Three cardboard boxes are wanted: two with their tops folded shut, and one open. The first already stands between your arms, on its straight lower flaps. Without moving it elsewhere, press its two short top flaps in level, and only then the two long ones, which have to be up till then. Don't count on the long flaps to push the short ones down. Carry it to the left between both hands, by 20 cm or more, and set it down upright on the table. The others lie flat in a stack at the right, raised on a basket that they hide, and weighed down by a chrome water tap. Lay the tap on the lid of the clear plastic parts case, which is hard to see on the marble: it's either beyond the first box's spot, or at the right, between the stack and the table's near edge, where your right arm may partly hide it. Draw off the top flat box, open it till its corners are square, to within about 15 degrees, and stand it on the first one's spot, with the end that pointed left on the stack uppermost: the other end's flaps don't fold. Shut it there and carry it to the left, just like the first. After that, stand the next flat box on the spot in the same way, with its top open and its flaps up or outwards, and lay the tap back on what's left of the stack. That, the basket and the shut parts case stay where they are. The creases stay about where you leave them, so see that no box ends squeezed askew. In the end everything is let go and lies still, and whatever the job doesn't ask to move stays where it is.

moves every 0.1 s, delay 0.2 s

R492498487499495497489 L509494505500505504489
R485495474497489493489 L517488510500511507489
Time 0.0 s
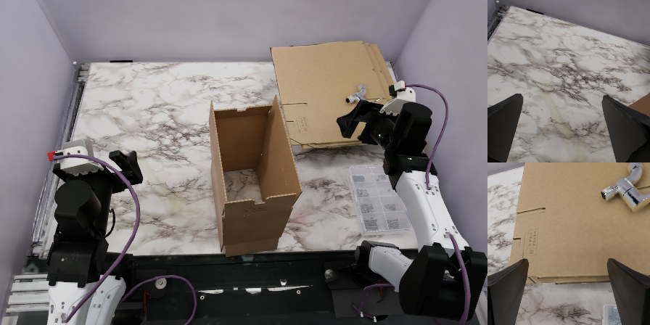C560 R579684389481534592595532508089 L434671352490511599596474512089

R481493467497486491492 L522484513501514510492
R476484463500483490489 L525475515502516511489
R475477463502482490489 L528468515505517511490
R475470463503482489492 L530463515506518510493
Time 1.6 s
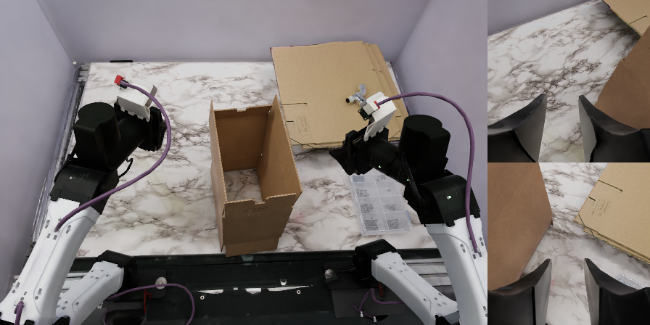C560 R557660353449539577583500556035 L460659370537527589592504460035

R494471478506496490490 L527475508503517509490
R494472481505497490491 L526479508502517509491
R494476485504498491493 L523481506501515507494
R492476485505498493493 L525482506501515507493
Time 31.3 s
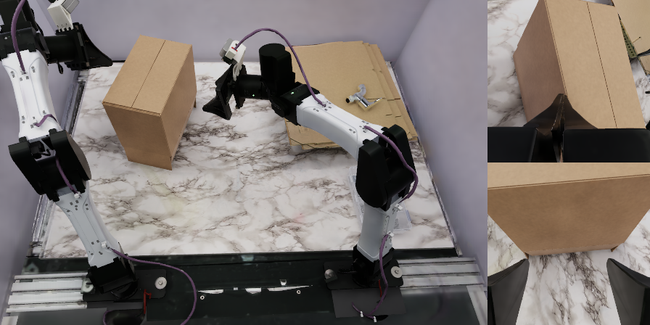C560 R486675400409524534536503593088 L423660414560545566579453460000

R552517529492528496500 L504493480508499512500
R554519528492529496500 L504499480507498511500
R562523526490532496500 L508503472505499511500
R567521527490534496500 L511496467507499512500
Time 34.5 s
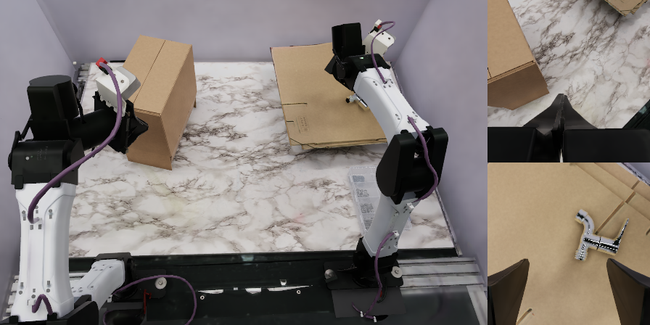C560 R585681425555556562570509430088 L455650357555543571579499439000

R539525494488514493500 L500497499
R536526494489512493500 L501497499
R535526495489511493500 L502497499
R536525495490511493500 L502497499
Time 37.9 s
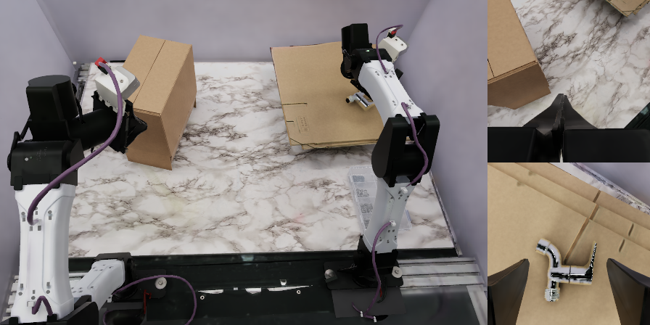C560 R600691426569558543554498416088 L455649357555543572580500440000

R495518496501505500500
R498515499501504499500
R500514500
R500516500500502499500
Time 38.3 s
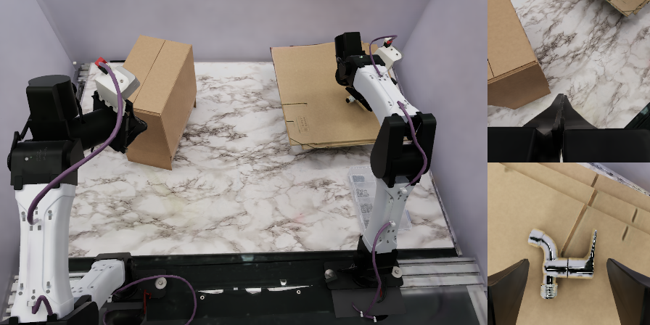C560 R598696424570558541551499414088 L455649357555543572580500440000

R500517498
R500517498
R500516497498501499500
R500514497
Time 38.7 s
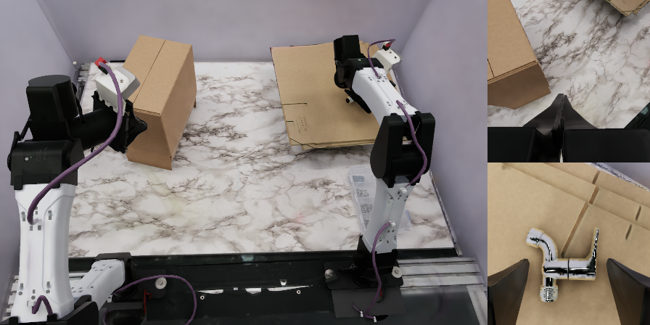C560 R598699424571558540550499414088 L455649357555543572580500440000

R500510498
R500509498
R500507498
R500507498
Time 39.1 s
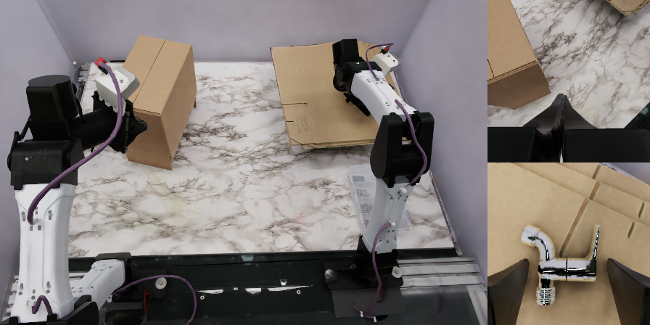C560 R598701424571558540550499414088 L455649357555543572580500440000

R500507498
R500507497
R500506498
R500506498
R500504499
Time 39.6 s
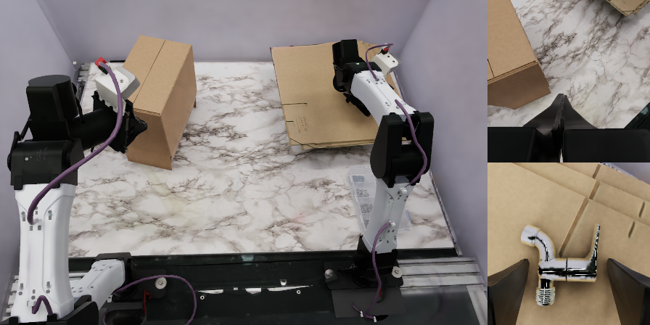C560 R598702424571558540550498414088 L455649357555543572580500440000

R500504499
R500504499
R500503500
R500503500
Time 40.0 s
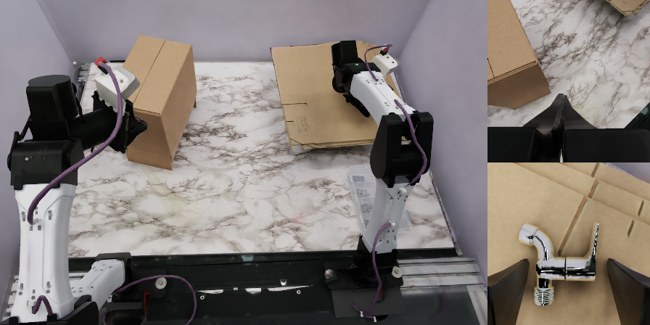C560 R598702423571558540550498413088 L455649357555543572580500440000

R500503500
R500503500
R500503500
R500503500
R500503500
R500503500
R500502500
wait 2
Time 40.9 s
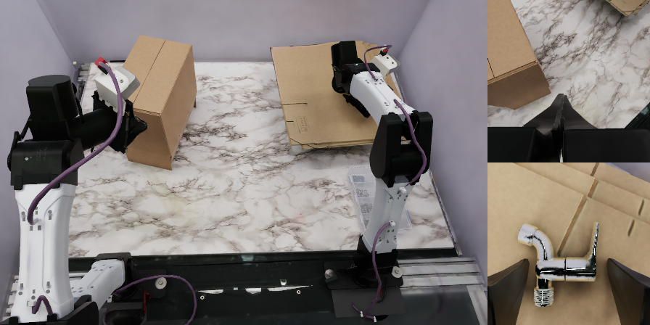C560 R598703423571558539549498413088 L455649357555543572580500440000

hold
hold
R500499500500500500460
R500499500500500500460
R500499501500500500460
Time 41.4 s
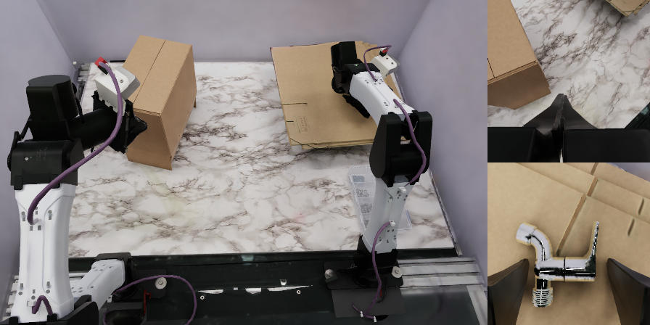C560 R598703423572558539549497413083 L455649357555543572580500440000

R500499500500500500460
R500499500500500500460
R500499500500500500460
R501490496498500499490
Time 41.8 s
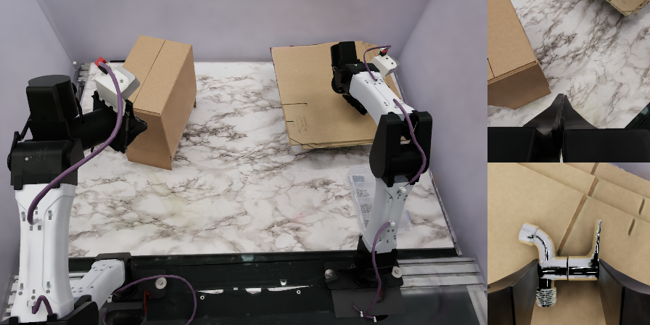C560 R598703423572558539549497413062 L455649357555543572580500440000

R501481493496500499490
R501469496497500499490
R500459502502500500490
R502462490505499500490
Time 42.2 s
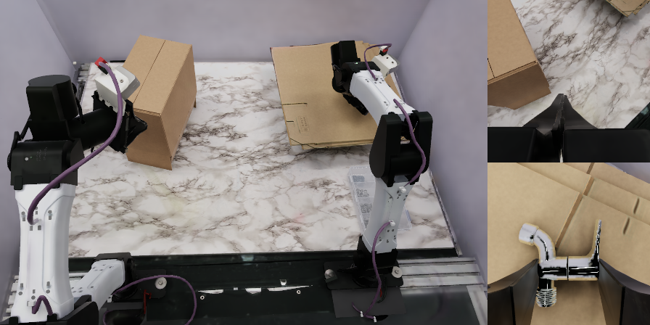C560 R598701422572559536549493413062 L455649357555543572580500440000

R504470474506499501490
R504477469505499500490
R505474464507499501490
R506471466510498501490
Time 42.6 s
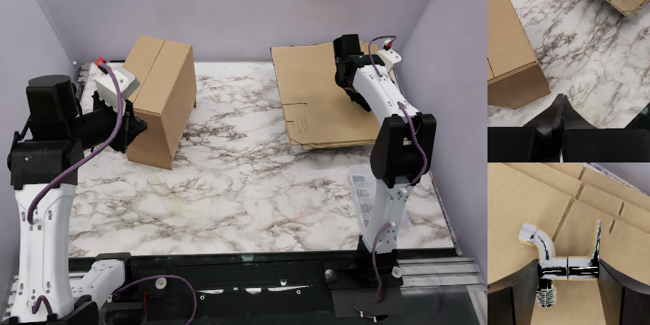C560 R599697418572560535549491414062 L455649357555543572580500440000

R507478459508498501490
R505482471508498501490
R504483473508498501490
R504487472507498501490
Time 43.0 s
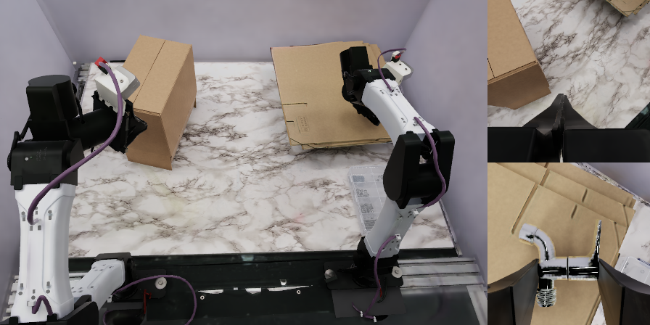C560 R601693403572559536550491414062 L455649357555543572580500440000

R506491462505498501490
R505488469505499502490
R505486470506498502490
R505489468506498502490
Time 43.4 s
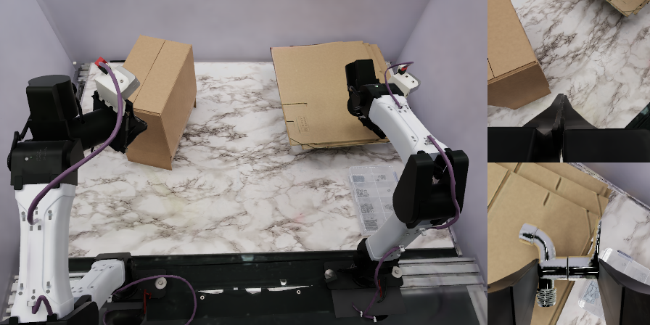C560 R602693394572559537551491415062 L455649357555543572580500440000

R507496458503498502490
R506495467503499502490
R507493467504499502490
R507496464503499502490
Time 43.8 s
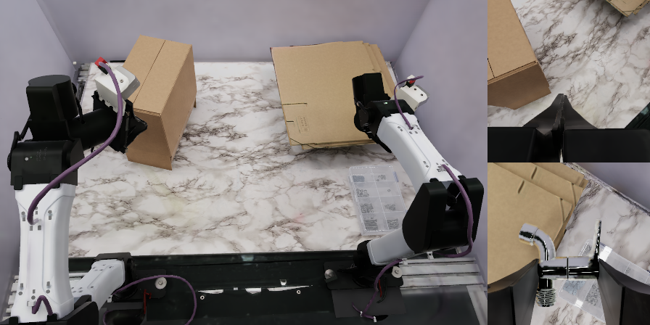C560 R603691383571559539553492415062 L455649357555543572580500440000

R508500455
R506498467502499502490
R506502469504498502490
R506510468504498502490
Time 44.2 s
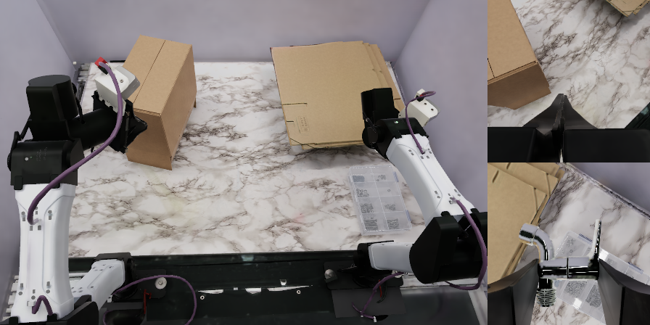C560 R606689370571558540553494415062 L455649357555543572580500440000

R505515468504498502490
R504520474506499502490
R503527482508499502490
R502529489506499502490
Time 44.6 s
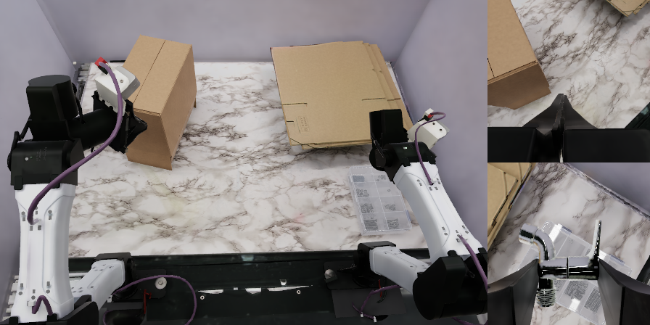C560 R607692360570558541554495416062 L455649357555543572580500440000

R502532493506499502490
R501527499507499502490
R501523502507499502490
R500519505507499502490
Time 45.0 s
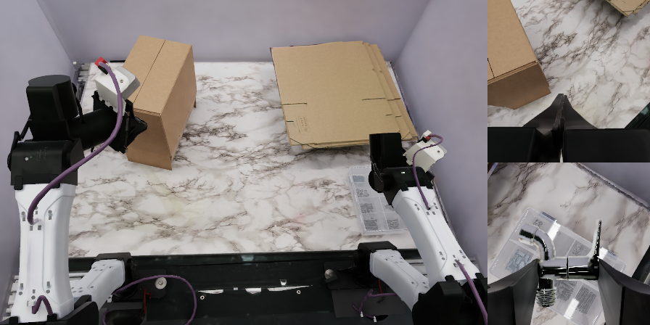C560 R609704352570558541554494416062 L455649357555543572580500440000

R500516509507499502490
R499517510507499502490
R499516509507500502490
R499512509507500502490
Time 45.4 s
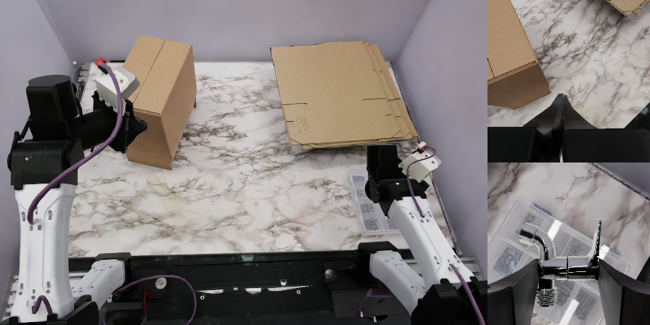C560 R609710351570558541554494416062 L455649357555543572580500440000

R499509509506500502490
R499509507505500502490
R499509506504500502490
R499510504504500502490
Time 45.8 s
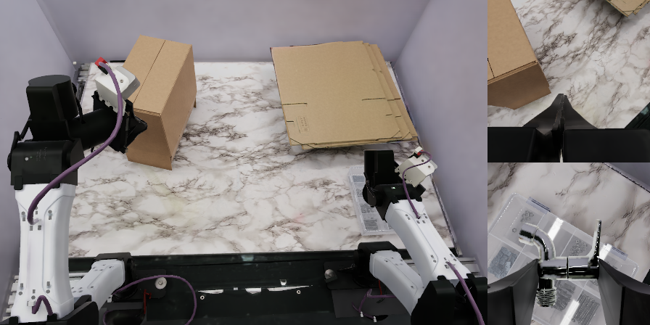C560 R609714351570558541554495416062 L455649357555543572580500440000

R500510504504500502490
R499509504504500502490
R499506505504500502490
R499503506505500502490
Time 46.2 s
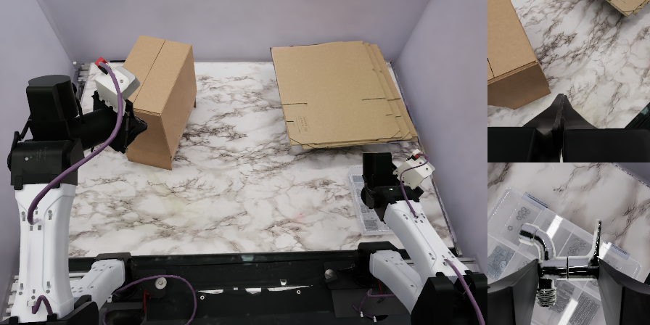C560 R609717350570558541554494416062 L455649357555543572580500440000

R499502507505500502490
R499502506505500502490
R499502506505500502490
R499502506504500502490
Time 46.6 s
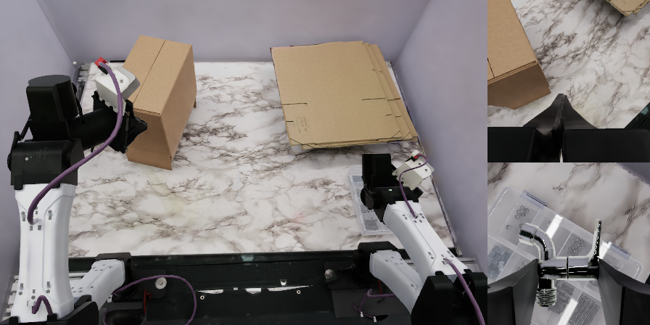C560 R609718350570558541554494416063 L455649357555543572580500440000

R499501505504500502490
R500499504503500501490
R500499503
hold
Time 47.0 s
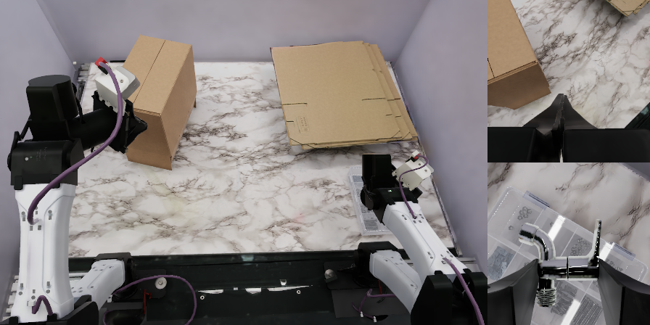C560 R609718351570558542554496416063 L455649357555543572580500440000

hold
hold
hold
hold
